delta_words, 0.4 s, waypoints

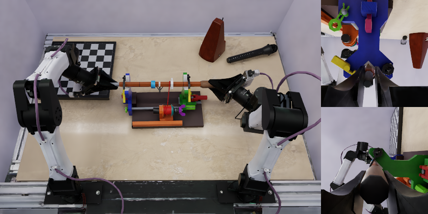R 188 818 543, -70 -3 71, -1 100 3, 29. L -189 826 537, 70 72 -5, 0 6 100, 14. Camera 957, -1 88 48, 100 1 0

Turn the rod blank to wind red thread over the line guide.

R away 1 tipaway 0 close 10 L right 1 down 1 near 3 tipaway 1 cw 1 close 13
